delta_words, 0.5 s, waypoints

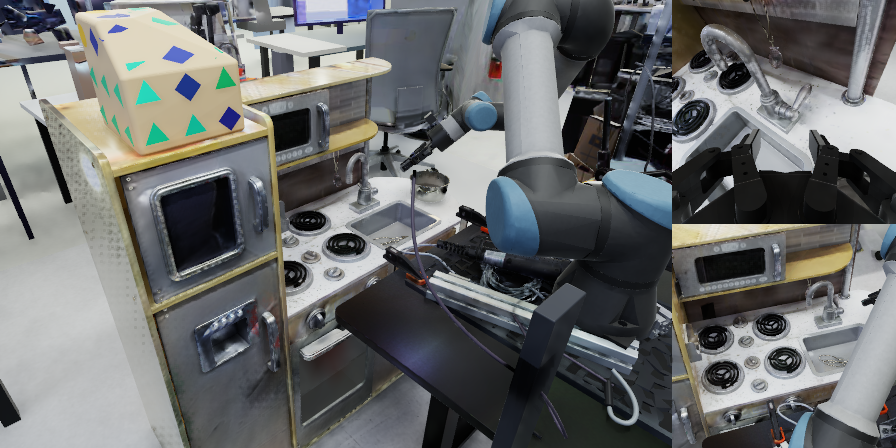R 218 570 1278, -75 66 -5, 16 26 95, 50. Camera 703, 0 52 85, 100 0 0

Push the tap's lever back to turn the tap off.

done
